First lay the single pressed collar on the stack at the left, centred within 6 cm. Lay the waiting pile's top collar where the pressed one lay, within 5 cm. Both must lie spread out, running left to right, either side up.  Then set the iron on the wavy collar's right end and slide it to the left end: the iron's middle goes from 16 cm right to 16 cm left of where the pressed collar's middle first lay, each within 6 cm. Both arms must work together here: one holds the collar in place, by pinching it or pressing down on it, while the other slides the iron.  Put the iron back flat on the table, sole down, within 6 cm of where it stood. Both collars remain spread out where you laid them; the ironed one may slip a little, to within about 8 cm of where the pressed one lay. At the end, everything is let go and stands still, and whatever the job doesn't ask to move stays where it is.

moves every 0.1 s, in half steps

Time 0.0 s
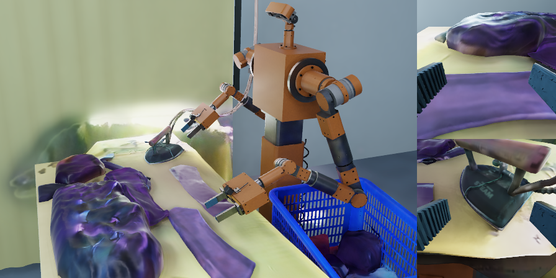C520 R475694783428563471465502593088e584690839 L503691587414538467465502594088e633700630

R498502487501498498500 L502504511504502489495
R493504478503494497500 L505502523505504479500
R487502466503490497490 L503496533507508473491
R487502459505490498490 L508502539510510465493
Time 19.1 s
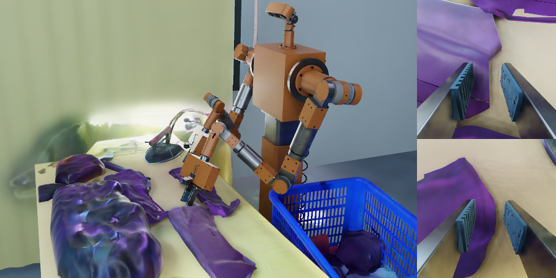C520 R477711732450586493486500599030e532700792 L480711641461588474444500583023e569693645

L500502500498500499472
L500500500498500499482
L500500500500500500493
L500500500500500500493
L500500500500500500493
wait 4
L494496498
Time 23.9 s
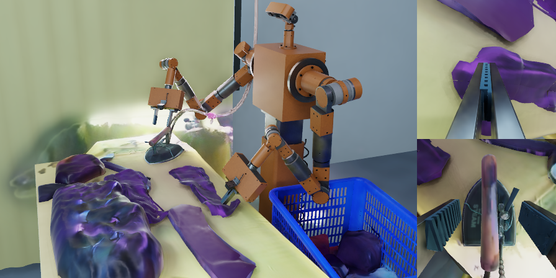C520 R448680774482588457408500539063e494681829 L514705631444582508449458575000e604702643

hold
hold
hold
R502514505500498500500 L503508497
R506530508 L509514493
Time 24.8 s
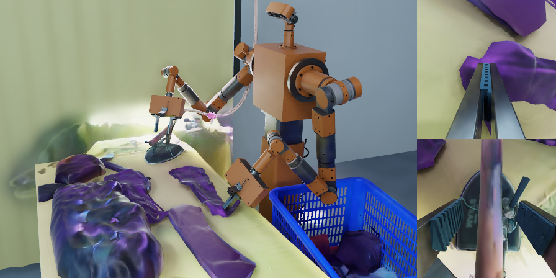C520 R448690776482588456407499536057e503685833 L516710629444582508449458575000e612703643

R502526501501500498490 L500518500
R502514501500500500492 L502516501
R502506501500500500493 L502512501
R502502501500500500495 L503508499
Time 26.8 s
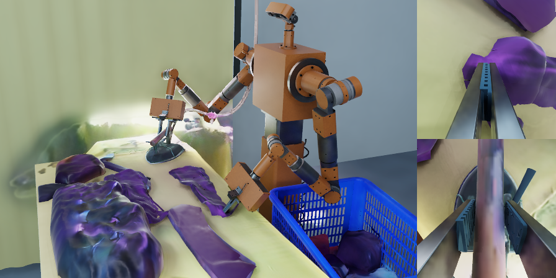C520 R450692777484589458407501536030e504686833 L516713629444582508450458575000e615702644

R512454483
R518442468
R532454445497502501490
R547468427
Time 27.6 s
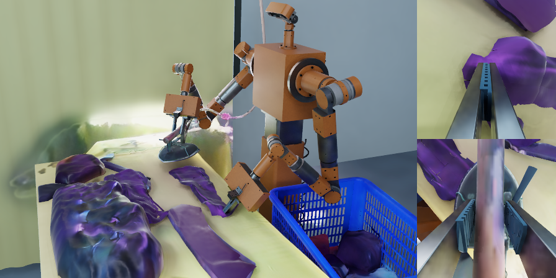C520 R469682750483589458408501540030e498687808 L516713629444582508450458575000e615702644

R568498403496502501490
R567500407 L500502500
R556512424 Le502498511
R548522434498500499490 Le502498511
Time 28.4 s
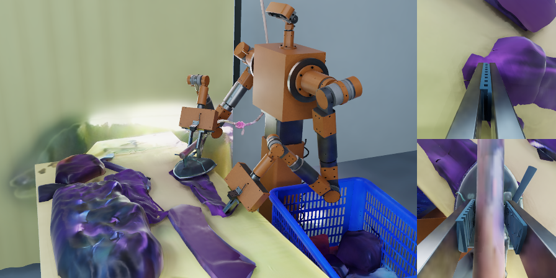C520 R486690727482588456409502541030e510693794 L516713629444582508450458575000e615702645

R501514498
R500512500
R501508498
R501506498
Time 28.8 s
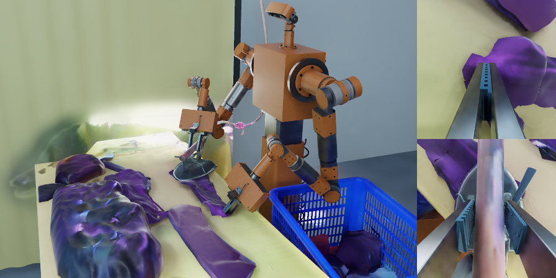C520 R486692726482588456408501540030e512694796 L516713629444582508450458575000e615702645

R498502499
hold
hold
hold
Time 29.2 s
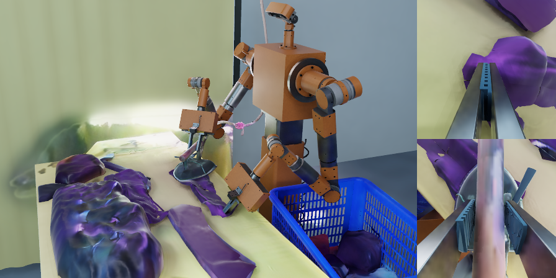C520 R486692726482588456408501540030e512694795 L516713629444582508450458575000e615702645

R503498492 L499502502
R507498486498502499490
R513498469496502499490
R517496457494500498490 L500502500
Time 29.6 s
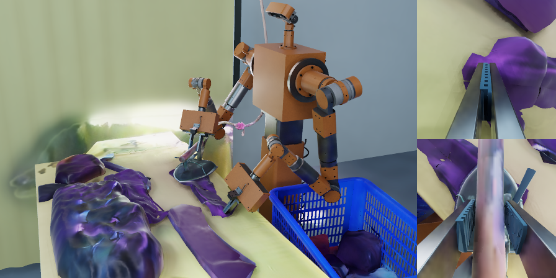C520 R487691722481587455409502542030e513694792 L516714629443582508449458575000e615702645

R523496447494498498490
R524498445
R527498442
R527498442499500497490
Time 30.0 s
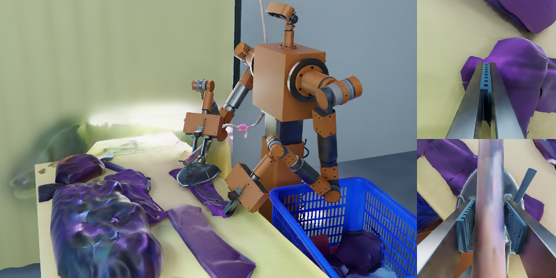C520 R491691710482586453409504542030e516694784 L516714628443582507449458576000e615702645

R527500440
R526500439
R526498439
R527500440
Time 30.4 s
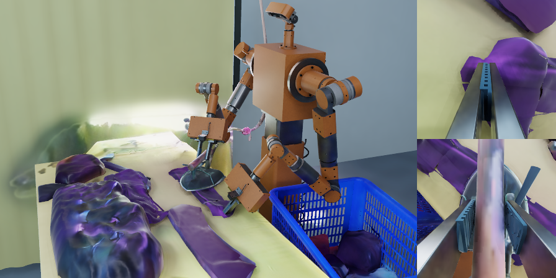C520 R496691698482586452409505542030e519692775 L516714628443582508449458576000e615702645

R527498440
R524500443
R525500441 Le500498511
R525500441 Le500498513
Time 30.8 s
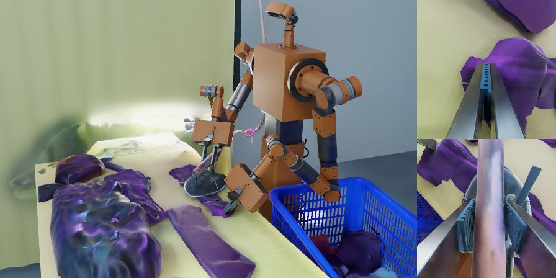C520 R501691686482586452410505542030e522690767 L516714628443582507449458575000e615702646

R527498442
R527498440
R527498442
R524500443
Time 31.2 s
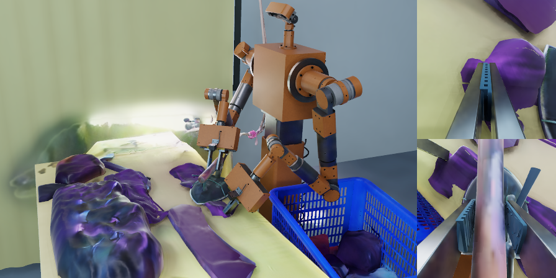C520 R507691673483586453410505543030e525687758 L516714628443582507449458575000e614702646

R525500441
R524498443
R524498449
R520498454
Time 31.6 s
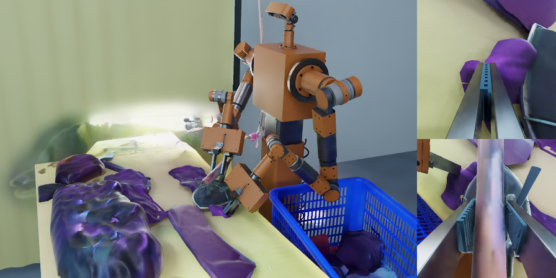C520 R510690662482586452410505543030e527683751 L516714628443582507449458576000e614702646

R515500469
R511500481
R505500491
hold
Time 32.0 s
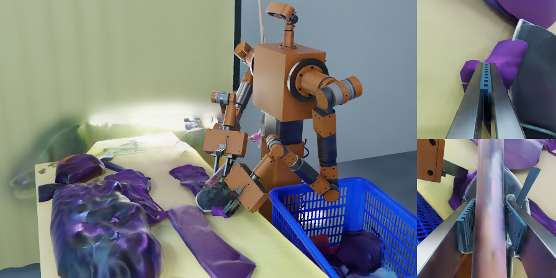C520 R512691658483586452410505542030e528682749 L516714628443582507449458575000e614702646

Re490500503
Re490500503
hold
hold
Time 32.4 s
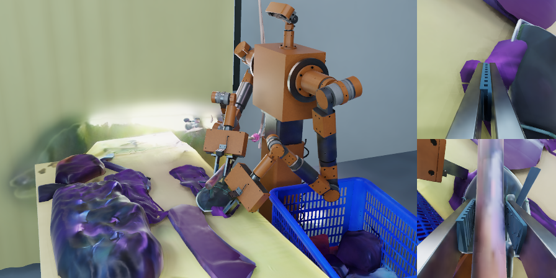C520 R512691658483586452410505542030e528682749 L516714628443582507449458575000e614702646

hold
hold
R497484503
R495468509
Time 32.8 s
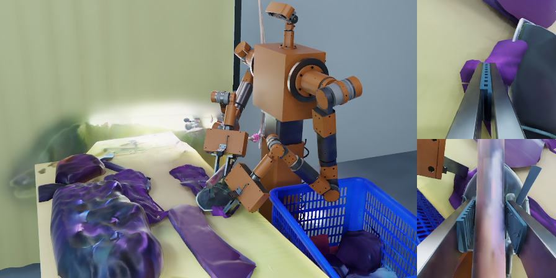C520 R513690659483587454409505541030e527681749 L516714628443582507450458576000e614702646

R487456525
R477448536497500497490
R463454557498500495490e450492516 L500496500
R451464578500502494490e443498531 L500490500
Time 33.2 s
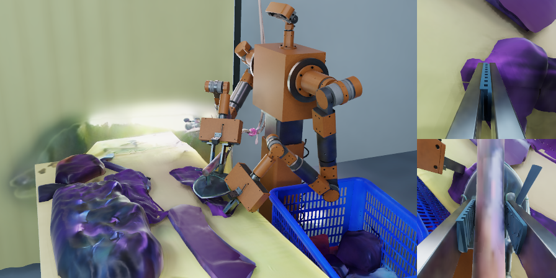C520 R508682670487588454408507539030e520680751 L517714629444582508449458576000e614702646

R439478595499502496490 L500478500
R437488603499502496490 L498470499
R437496607499502496490 L497468497499498502514
R436498609499502496490 L497468497499498502506
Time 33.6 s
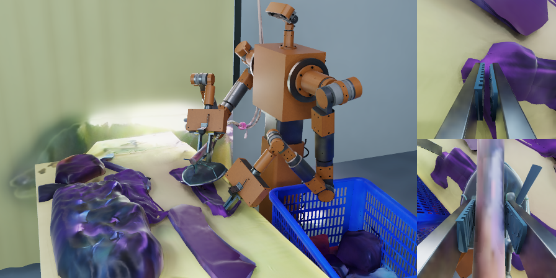C520 R495680692490588454408510538030e510682762 L517709629445583508449459575006e609702646

R434498610 L495476496
R434500610 L494482494
R437502607500502500490 L494490492499500502512
R436502611 L493494489499500502512
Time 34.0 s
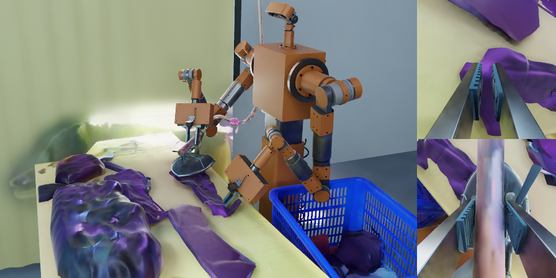C520 R483680715492589454408511537030e502685778 L516706628444582508449458575012e605702645

R436502611 L496496488500500500513e487498502
R436502611 L493496489500500500508e484498503
R438502612500502500490 L493496491500500500512
R437502614 L495496490499500502509
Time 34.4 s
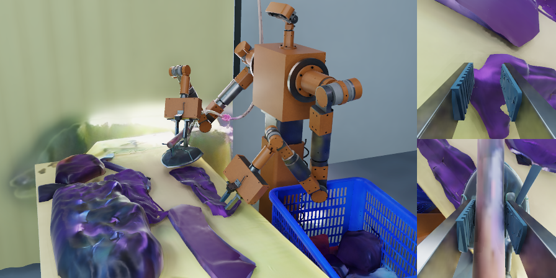C520 R470681738492589454408511537030e497686796 L515705626444582508449458575029e603702645

R437504614 L494496487499500502511
R438504612 L496498488500500500508
R438504610499502497490 L495496490500500500511
R442504607 L495496490500500500508
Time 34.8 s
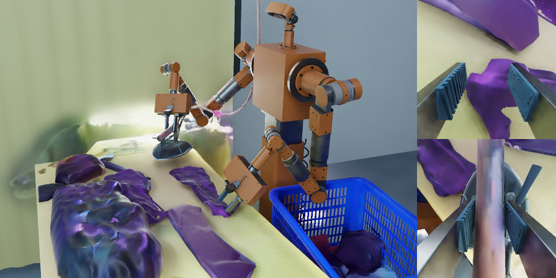C520 R458682761493588454407512536030e495684815 L514705624444582508449458575044e601702643

R452514589500502500490 L494498492499500502507
R460524573 L496498492e490498509
R473532552 L499498496e489498513
R482536534
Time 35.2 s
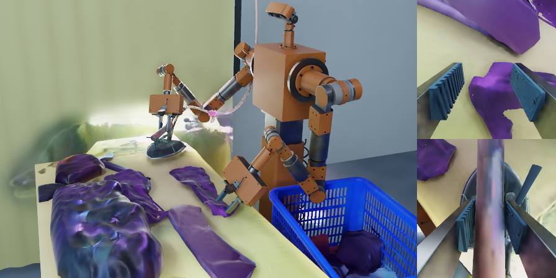C520 R450688774493589454407511536030e498684827 L514704623443582508449458575049e600702644

R489528519
R494518511
R498512506
R499510502
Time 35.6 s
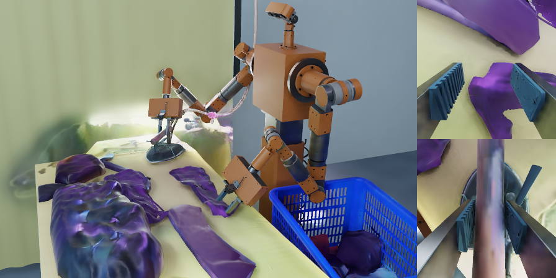C520 R450692776493588454407511536030e502685830 L514704623443582508449458575049e600702644

R498508499
R498508499
R500504500 Le492498512
R500504500 Le491498514
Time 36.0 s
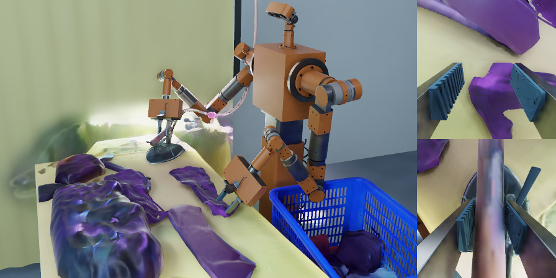C520 R449693776492588453407511536030e503686830 L513704623443582508449458575049e600702645

hold
hold
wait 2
R500498500500500500531
R500500500500500500531
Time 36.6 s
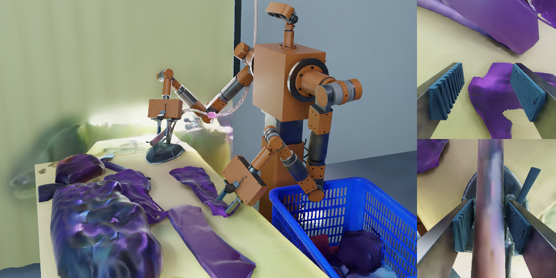C520 R449693776492588453407511536040e503686830 L513704623443582508449458575049e600702645

R500500500500500500526
R500500500500500500514
hold
hold
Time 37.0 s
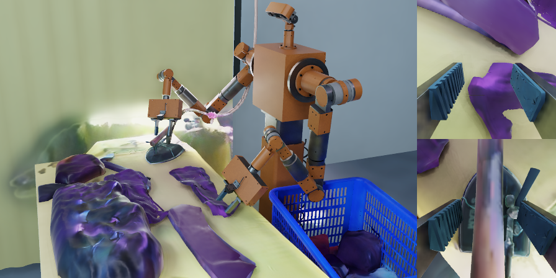C520 R449693776492588453407511536060e502685830 L513704623443582508449458575049e600702645

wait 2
R502478511
R504454525
R503436535
R504428537
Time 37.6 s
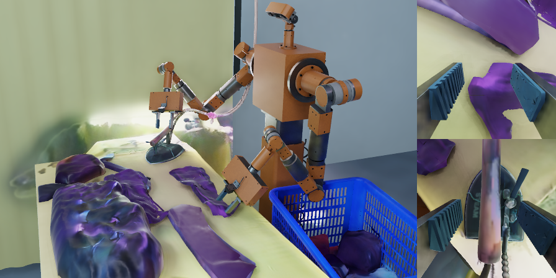C520 R450683781493588453407511536060e498682832 L513704623443582508449458575049e600702645

R501446528500500500505
R498462518499500502505
R499482508
R499496502
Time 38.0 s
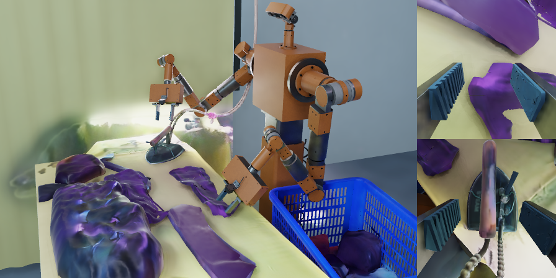C520 R450677785492588453407511536065e493678833 L513704623443582508449458575049e600702645

hold
hold
hold
hold
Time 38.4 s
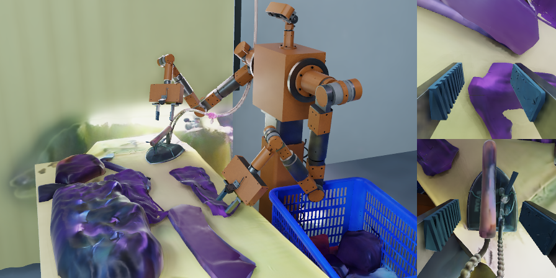C520 R450677785492588453407511536065e493678833 L513704623443582508449458575049e600702645

hold
hold
hold
hold
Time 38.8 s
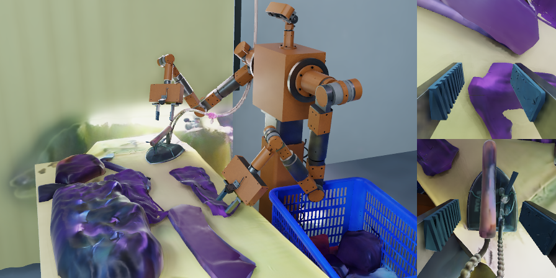C520 R450677785492588453407511536065e493678833 L513704623443582508449458575049e600702645

hold
hold
hold
hold
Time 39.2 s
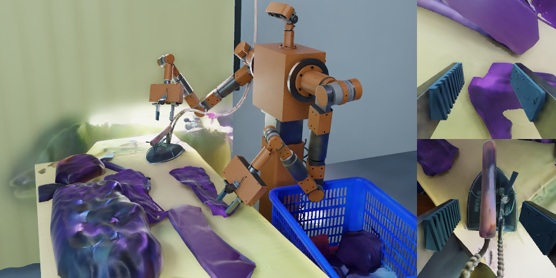C520 R450677785492588453407511536065e493678833 L513704623443582508449458575049e600702645

done
